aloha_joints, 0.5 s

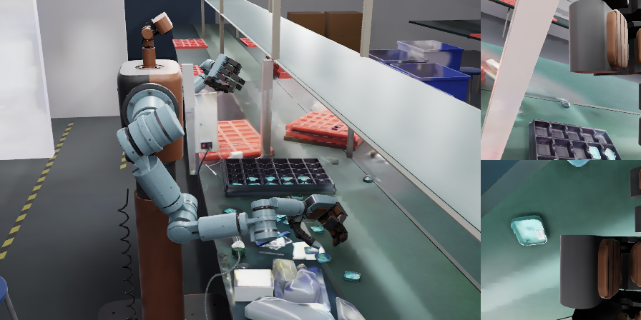R joints 118 -101 106 77 -143 52 -110, 506 -356 54, 20 -67 -71, -96 -27 -2, 57, tips -73 -69 112, -85 -133 118, -64 -150 116, -14 -82 62, 5 -92 54. L joints -86 -27 -134 76 -157 -109 -64, 344 493 348, 78 0 -63, 34 -84 42, 59, tips -74 72 109, -83 142 115, -60 153 113, -12 83 61, 8 92 53. Camera 40 -1768 853, 13 93 -34, 99 -14 0
[-1.507, -0.477, -2.344, 1.332, -2.745, -1.897, -1.122, 0.40, -0.074, 0.072, 0.109, -0.083, 0.142, 0.115, -0.060, 0.153, 0.113, -0.012, 0.083, 0.061, 0.008, 0.092, 0.053, 2.057, -1.761, 1.854, 1.340, -2.491, 0.899, -1.919, 0.39, -0.073, -0.069, 0.112, -0.085, -0.133, 0.118, -0.064, -0.150, 0.116, -0.014, -0.082, 0.062, 0.005, -0.092, 0.054]

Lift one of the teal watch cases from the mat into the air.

[-1.507, -0.477, -2.344, 1.332, -2.745, -1.897, -1.122, 0.41, -0.074, 0.073, 0.109, -0.083, 0.141, 0.115, -0.060, 0.152, 0.113, -0.012, 0.083, 0.061, 0.008, 0.092, 0.053, 2.061, -1.663, 1.683, 1.344, -2.357, 0.748, -1.882, 0.41, -0.073, -0.069, 0.111, -0.085, -0.134, 0.118, -0.064, -0.150, 0.116, -0.014, -0.081, 0.062, 0.005, -0.092, 0.054]
